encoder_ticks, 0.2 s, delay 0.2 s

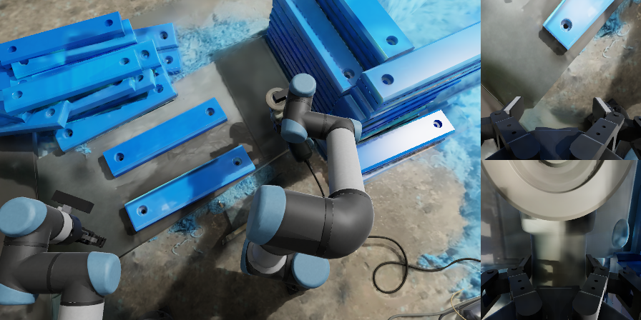R joints -215 -82 116 -123 -90 -37, 469 -439 104, -1 1 -100, 3 -100 -1, 62. L joints -204 -118 113 -84 -90 18, 318 279 306, -2 1 -100, -67 -74 1, 85. Camera 66 -71 1209, 30 -13 -94, -39 -92 0
-401,1111,3369,648,1021,1624,62,-269,711,3335,1090,1026,2255,85

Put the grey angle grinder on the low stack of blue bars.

-402,1107,3369,648,1022,1624,22,-269,711,3335,1090,1026,2255,85
